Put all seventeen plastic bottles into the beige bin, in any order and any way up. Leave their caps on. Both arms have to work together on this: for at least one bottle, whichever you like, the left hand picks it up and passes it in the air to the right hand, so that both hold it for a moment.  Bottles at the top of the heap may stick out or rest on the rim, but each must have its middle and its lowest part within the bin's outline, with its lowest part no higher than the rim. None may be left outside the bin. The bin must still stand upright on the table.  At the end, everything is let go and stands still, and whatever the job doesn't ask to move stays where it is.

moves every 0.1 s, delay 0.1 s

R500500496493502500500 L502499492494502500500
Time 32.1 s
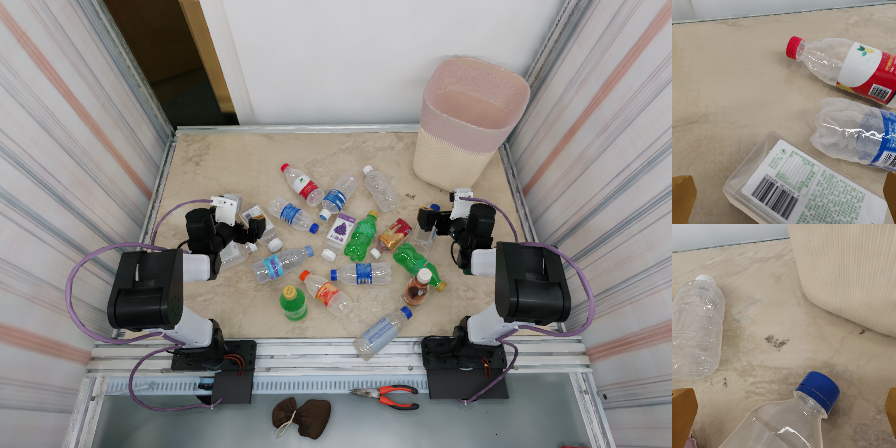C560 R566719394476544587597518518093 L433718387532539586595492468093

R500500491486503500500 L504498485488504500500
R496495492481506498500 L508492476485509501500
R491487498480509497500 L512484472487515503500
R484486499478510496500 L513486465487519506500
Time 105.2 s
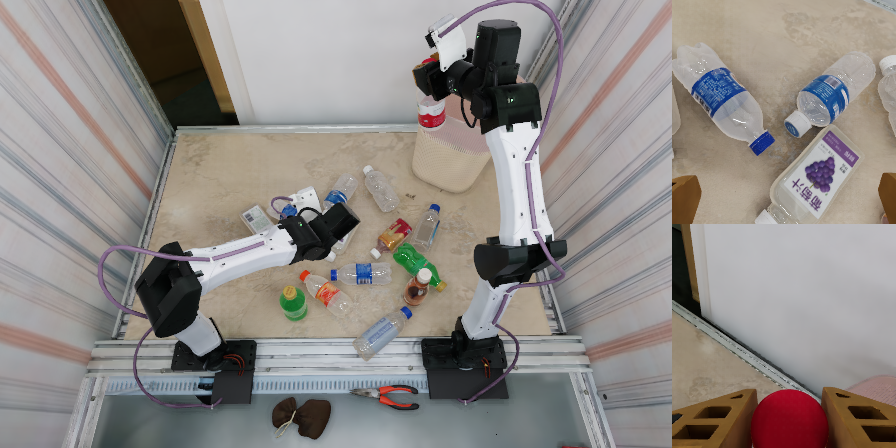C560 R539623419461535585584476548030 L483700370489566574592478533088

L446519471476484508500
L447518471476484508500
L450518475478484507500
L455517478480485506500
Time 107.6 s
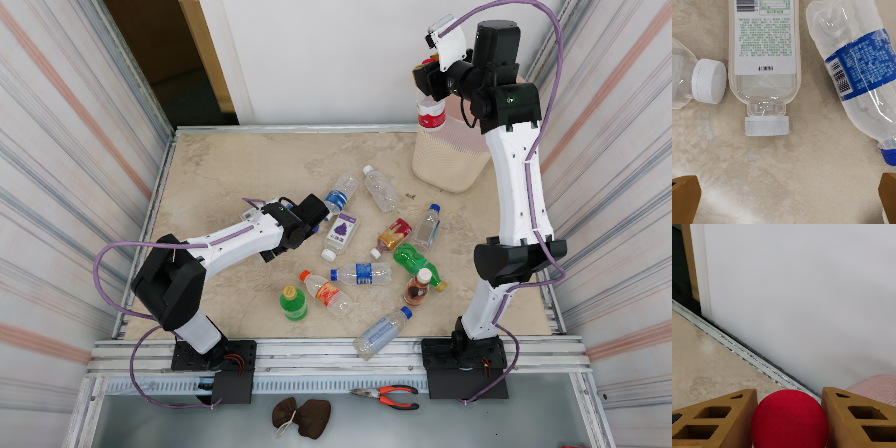C560 R539623419461535585584476548030 L459715364469585543579497561089

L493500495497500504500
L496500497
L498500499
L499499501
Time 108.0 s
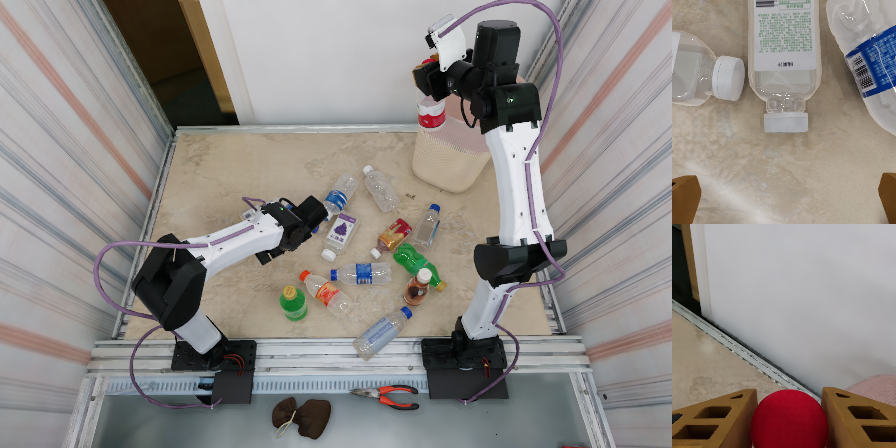C560 R539623419461535585584476548030 L458715362467585540579502562089

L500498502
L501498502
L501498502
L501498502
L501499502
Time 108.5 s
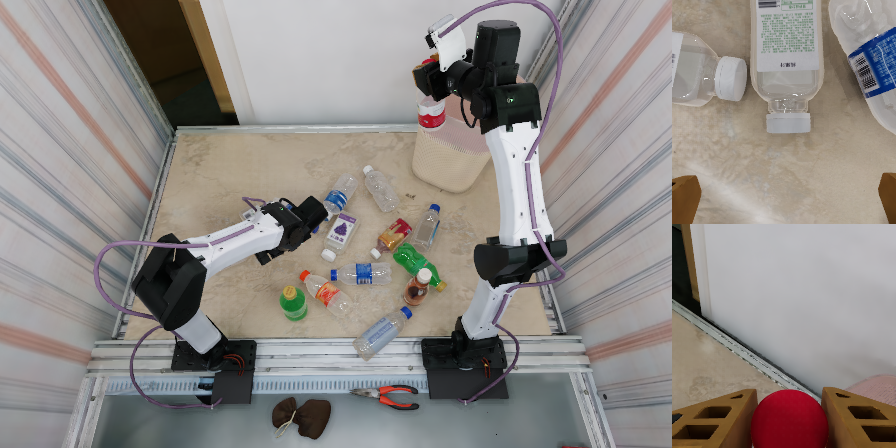C560 R539623419461535585584476548030 L457715362466585540579502562089

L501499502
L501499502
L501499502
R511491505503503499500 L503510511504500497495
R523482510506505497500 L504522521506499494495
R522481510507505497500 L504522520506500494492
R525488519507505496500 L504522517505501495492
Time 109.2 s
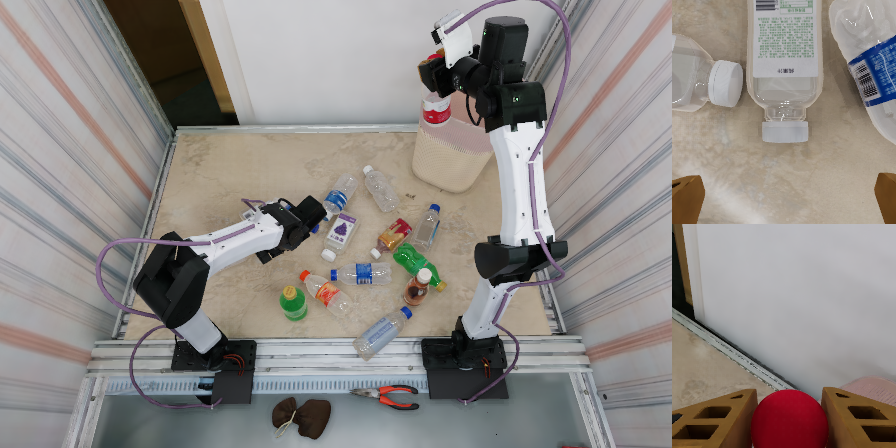C560 R543618419464531588586474545030 L456719364466585541577501563083

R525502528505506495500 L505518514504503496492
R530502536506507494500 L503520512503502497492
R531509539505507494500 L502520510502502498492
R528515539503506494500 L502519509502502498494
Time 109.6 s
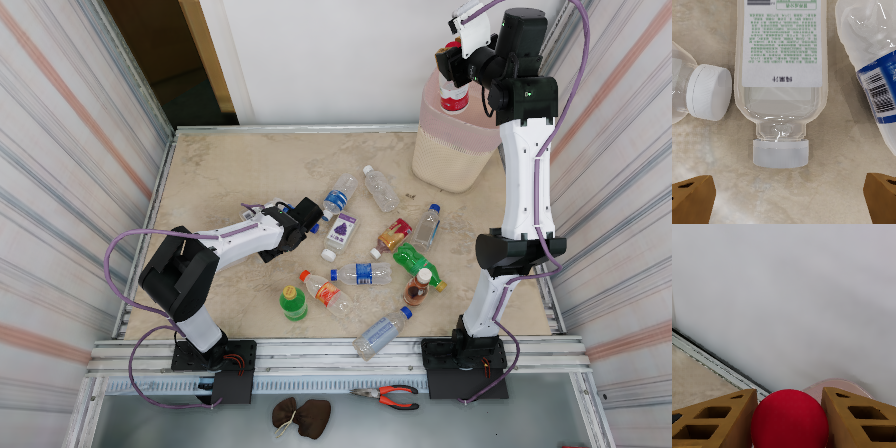C560 R552617425470528591587468538030 L455725367466585541577499564072

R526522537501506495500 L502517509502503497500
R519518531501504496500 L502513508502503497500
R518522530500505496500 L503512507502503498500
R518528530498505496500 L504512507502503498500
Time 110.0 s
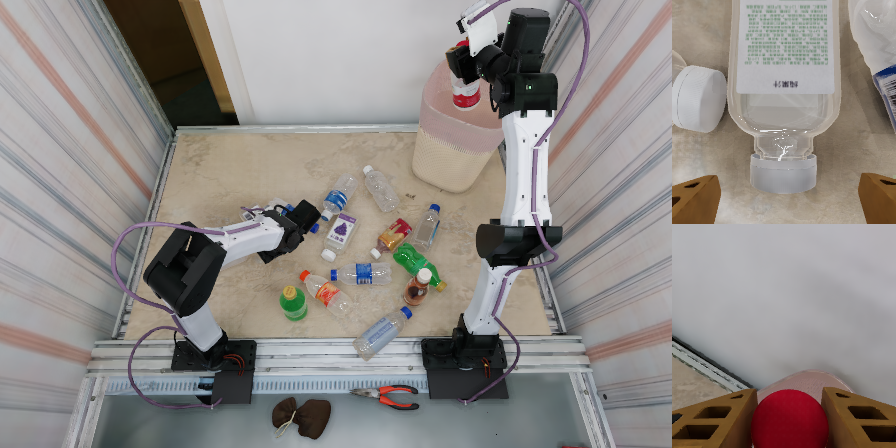C560 R560622433476530592587465534030 L454729368466584541577500564068

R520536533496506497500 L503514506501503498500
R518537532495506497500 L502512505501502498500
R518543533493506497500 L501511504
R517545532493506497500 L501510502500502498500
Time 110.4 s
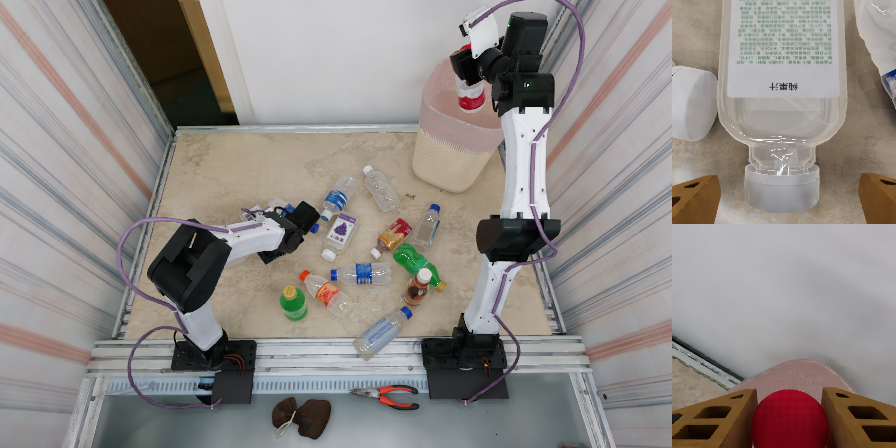C560 R565631440480535592588464532030 L453732369466584541577500564068

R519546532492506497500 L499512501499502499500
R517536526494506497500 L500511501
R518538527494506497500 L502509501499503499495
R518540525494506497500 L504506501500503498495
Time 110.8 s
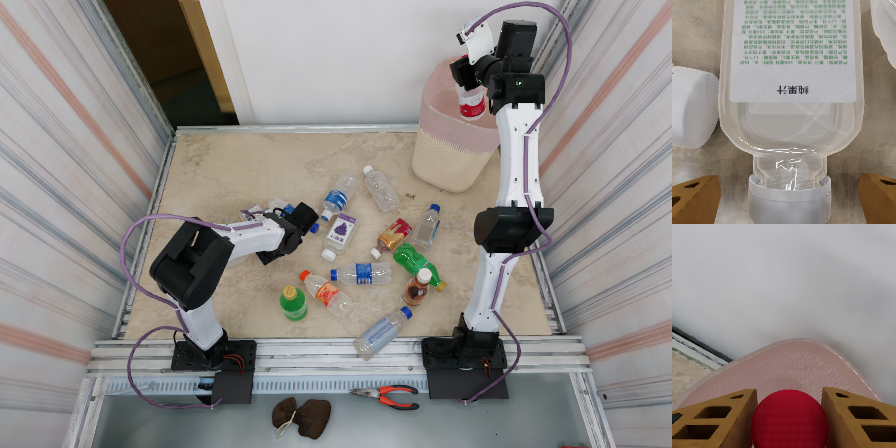C560 R569641446484541590588465531030 L452734369465585540577502564067

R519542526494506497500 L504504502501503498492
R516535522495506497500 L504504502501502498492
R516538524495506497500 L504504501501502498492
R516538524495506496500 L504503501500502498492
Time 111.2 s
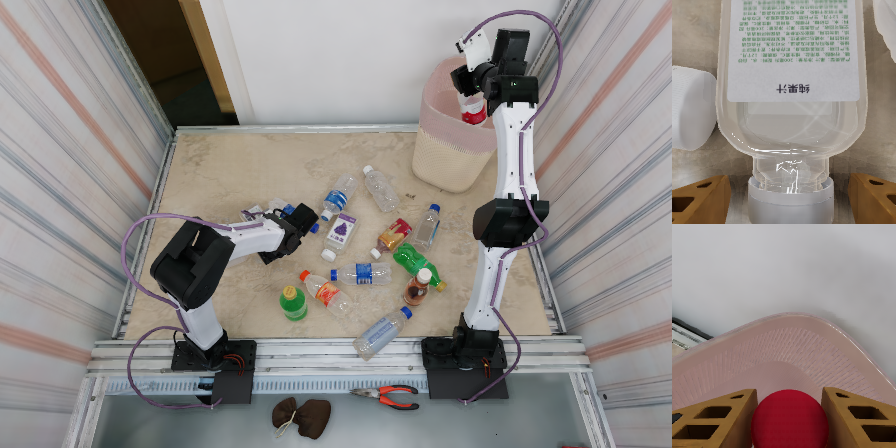C560 R573652451489547588589465530030 L452735369465584541577501563056

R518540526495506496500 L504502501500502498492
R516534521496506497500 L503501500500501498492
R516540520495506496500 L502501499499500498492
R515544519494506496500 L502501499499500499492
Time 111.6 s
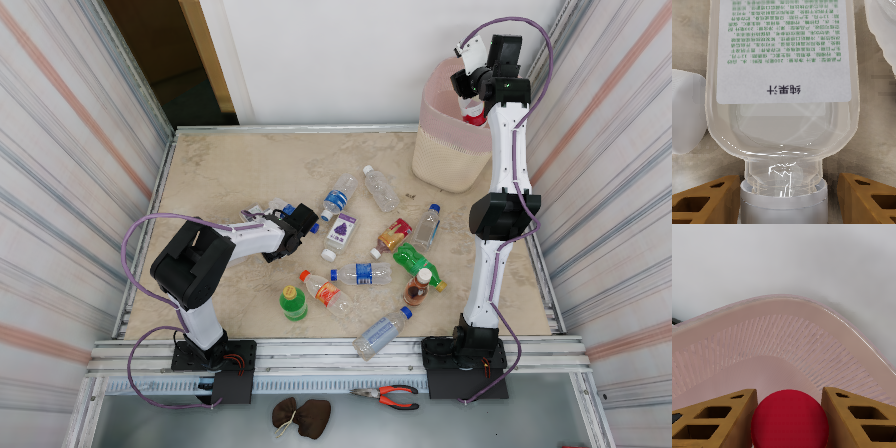C560 R577660457493549587589464527030 L452735369466584542578500562045

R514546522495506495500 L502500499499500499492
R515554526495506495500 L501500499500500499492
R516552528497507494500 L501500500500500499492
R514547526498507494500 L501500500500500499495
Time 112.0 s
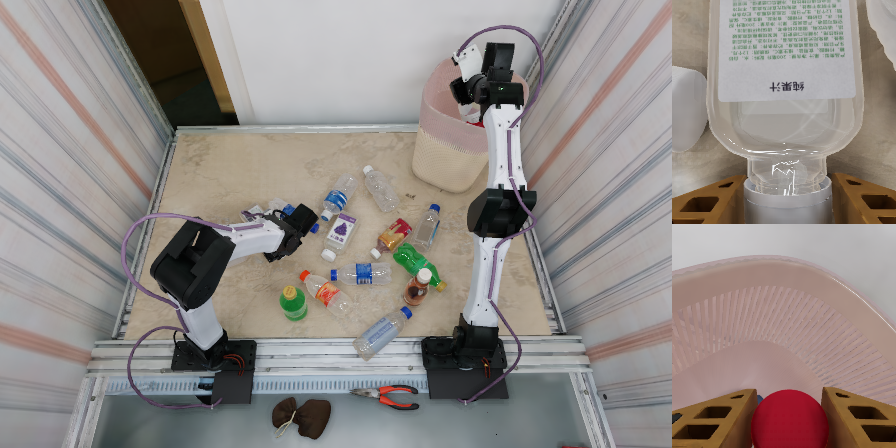C560 R580670461498554584589462526030 L453736369467585542578500562039

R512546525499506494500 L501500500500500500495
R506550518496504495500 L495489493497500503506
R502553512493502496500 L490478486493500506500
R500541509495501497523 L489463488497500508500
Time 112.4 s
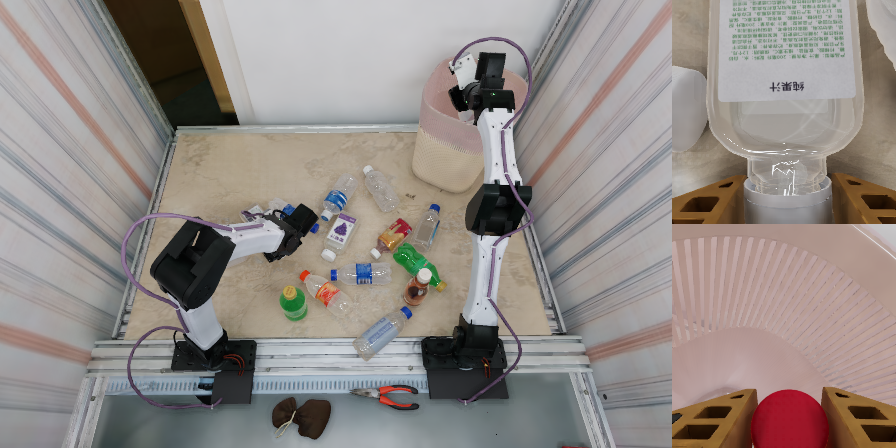C560 R583681465504556583588459523030 L452735369466585541578501562039

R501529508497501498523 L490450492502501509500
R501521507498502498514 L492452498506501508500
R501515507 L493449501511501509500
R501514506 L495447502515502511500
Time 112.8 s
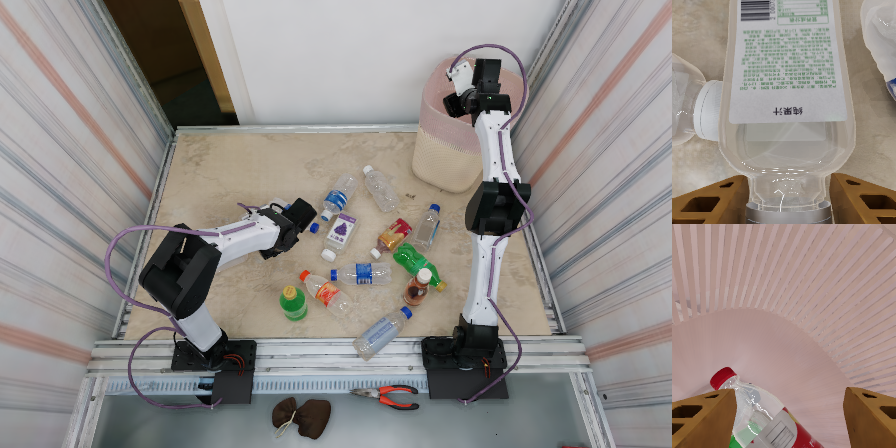C560 R584686465505559581588459524052 L451726367464584540578504562038

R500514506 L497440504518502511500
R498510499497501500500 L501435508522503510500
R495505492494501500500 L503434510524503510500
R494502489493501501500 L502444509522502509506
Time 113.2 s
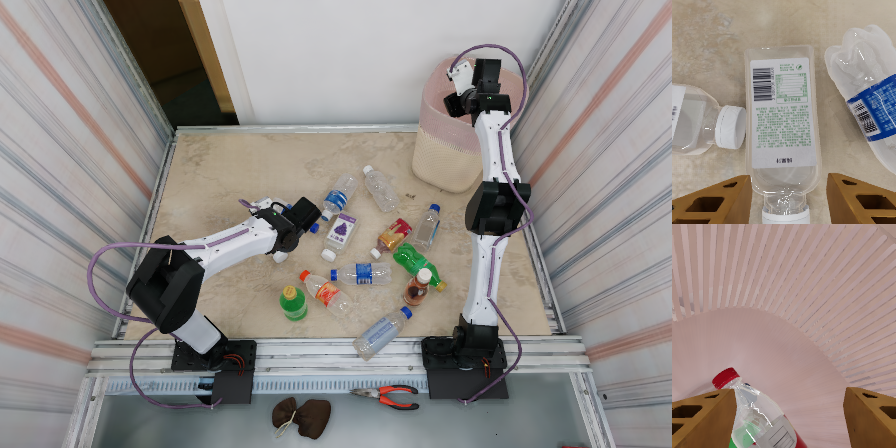C560 R584686465506558581588458523052 L453714368462575553582500558035

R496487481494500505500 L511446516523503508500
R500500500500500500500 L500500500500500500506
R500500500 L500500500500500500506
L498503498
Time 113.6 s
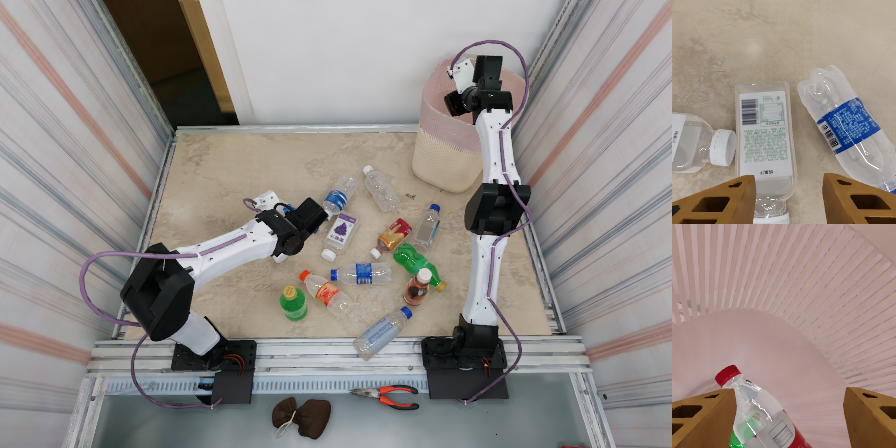C560 R584684464506559580588459524052 L455707369461568562584497555030

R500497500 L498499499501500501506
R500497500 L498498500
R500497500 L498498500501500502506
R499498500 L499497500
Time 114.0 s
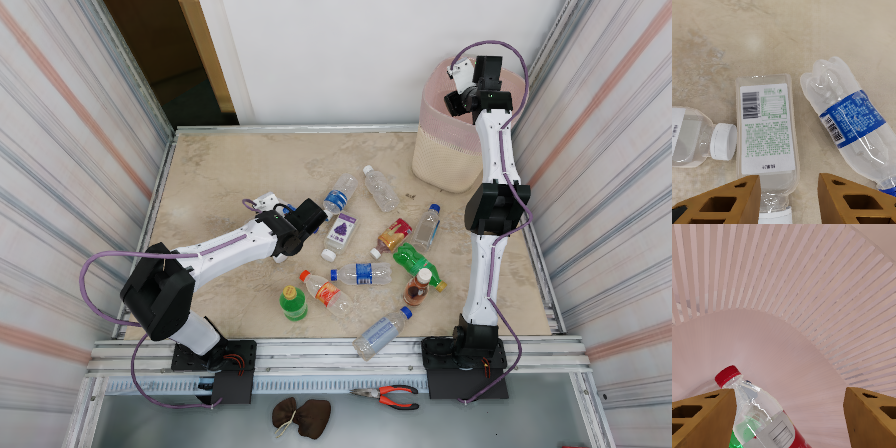C560 R584684464506559581588458523052 L455707369462569561584498555025

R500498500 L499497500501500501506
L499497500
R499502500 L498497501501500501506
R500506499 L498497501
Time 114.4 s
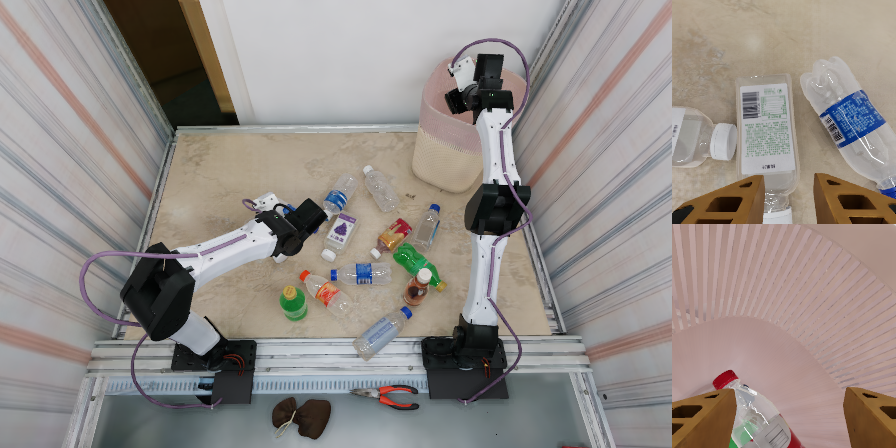C560 R584681464506557582588458523052 L455707369462569561584498555021

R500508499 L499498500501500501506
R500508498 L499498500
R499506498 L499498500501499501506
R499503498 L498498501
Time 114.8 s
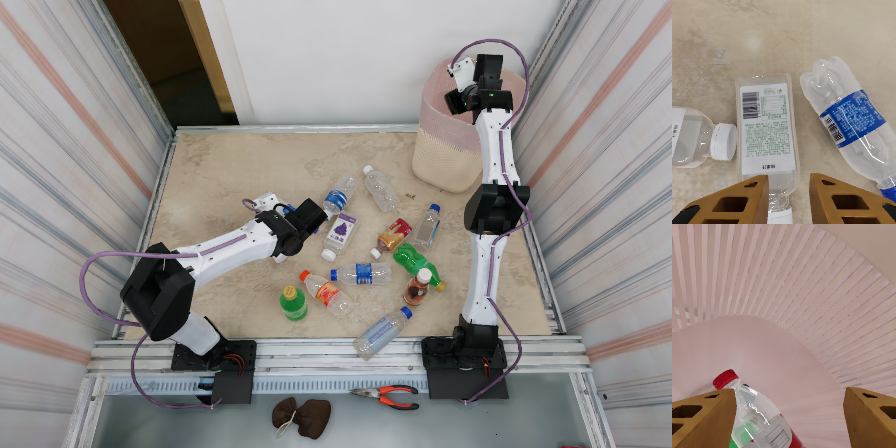C560 R584683464506558581588458523052 L455707369462569561584498555017

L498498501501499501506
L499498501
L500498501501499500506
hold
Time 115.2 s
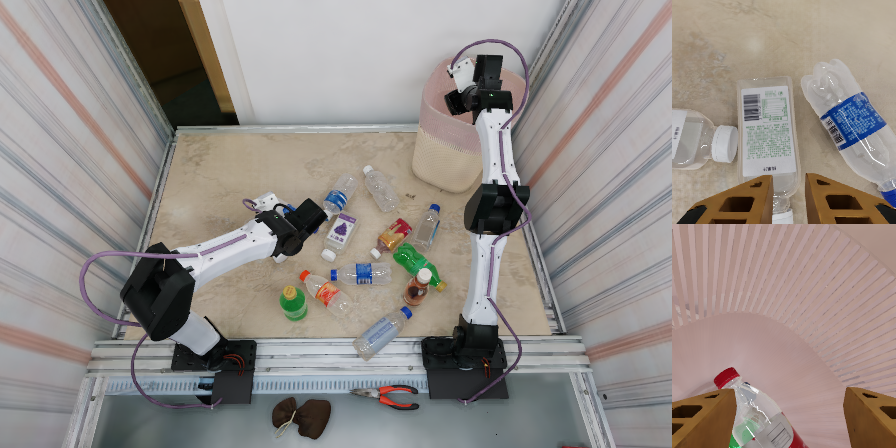C560 R584683464506559581588458523052 L455707369461568562584498555012

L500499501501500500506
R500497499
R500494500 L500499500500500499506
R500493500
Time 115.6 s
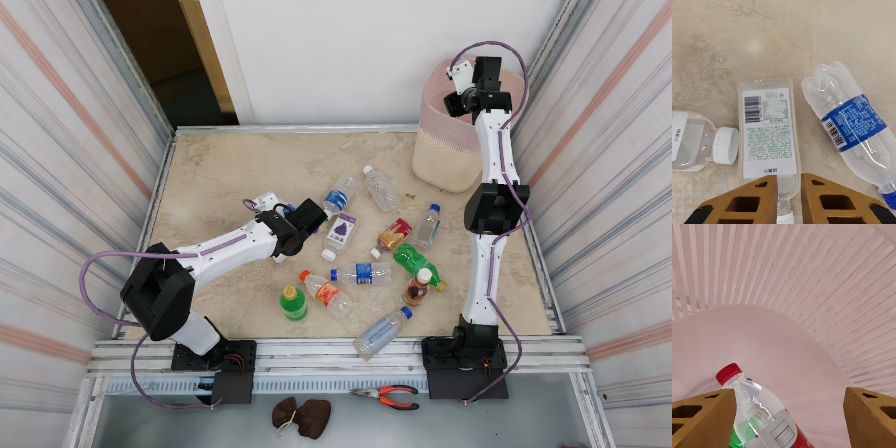C560 R584685464506560580588459524052 L455707369461568562584498555008

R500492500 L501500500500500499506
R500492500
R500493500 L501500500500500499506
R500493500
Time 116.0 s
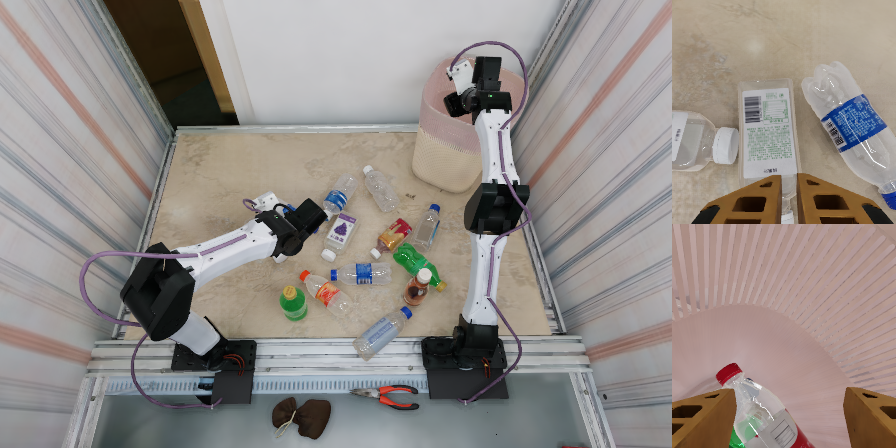C560 R584685464506560580588459524052 L455707369461568562584498555003

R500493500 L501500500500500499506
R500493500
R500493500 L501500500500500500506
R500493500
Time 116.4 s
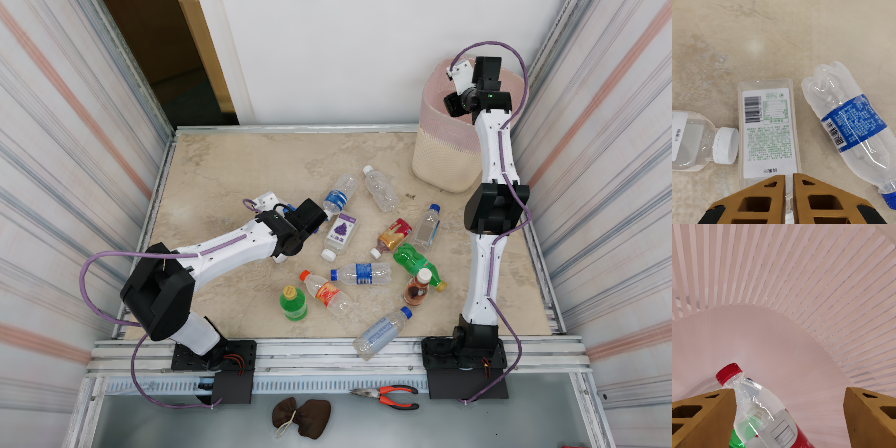C560 R584685464506560580588459524052 L455707369461568562584498555000

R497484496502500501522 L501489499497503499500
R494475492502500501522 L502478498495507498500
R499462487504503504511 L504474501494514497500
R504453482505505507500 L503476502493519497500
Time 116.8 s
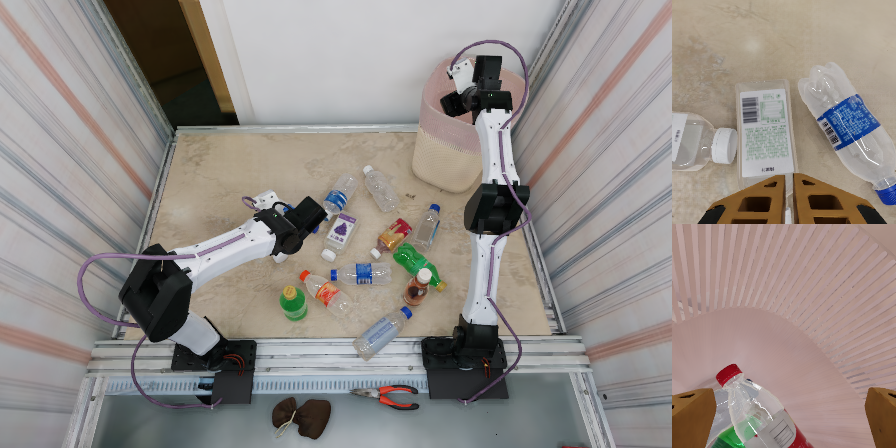C560 R584683464506559581588459524073 L455704370463569563585497553000

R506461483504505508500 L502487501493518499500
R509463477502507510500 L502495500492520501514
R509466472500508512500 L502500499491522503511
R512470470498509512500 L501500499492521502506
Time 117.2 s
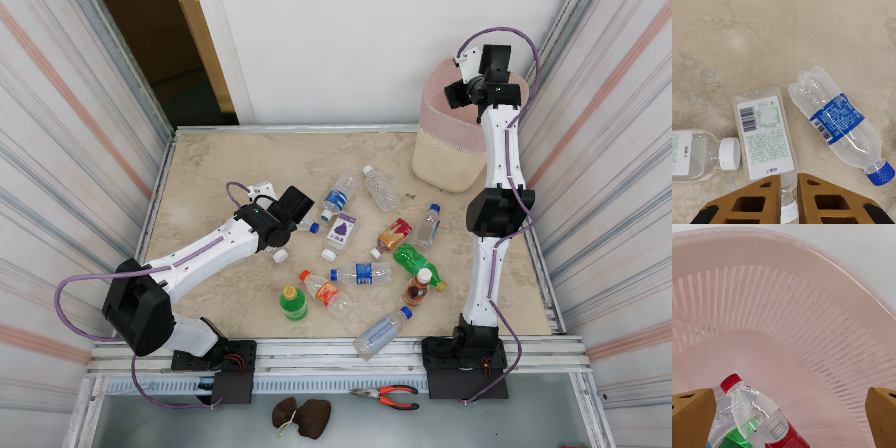C560 R583670460507555583591462518074 L454699370473572563591499540008

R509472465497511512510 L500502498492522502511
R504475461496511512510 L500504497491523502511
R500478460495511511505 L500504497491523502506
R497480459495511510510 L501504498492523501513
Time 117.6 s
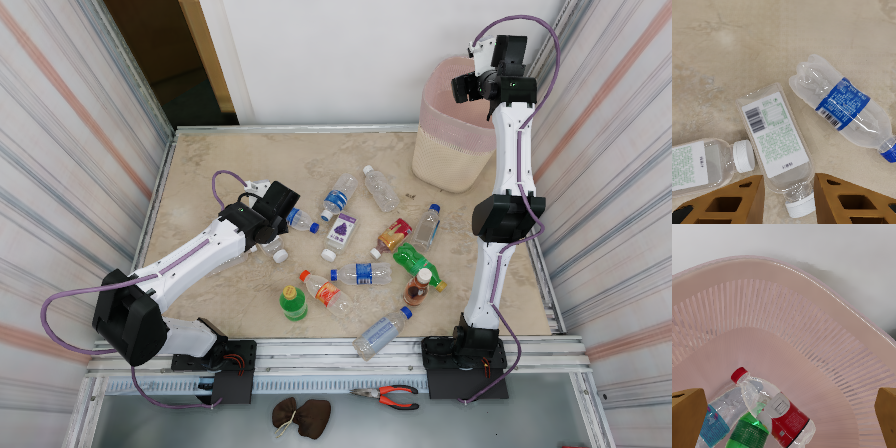C560 R585658451509555583595471510083 L451698370480577561597505525022

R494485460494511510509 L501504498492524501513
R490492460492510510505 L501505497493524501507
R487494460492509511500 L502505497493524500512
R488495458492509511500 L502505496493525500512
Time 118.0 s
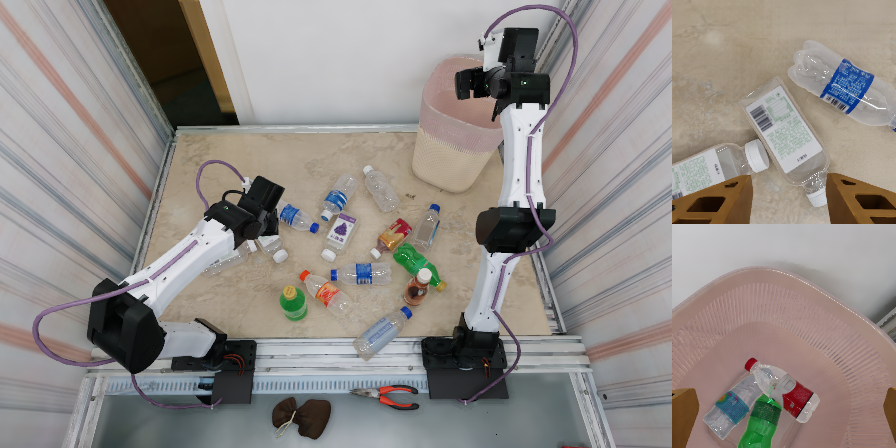C560 R583648439511555582598478501092 L448698369488581558599509507037

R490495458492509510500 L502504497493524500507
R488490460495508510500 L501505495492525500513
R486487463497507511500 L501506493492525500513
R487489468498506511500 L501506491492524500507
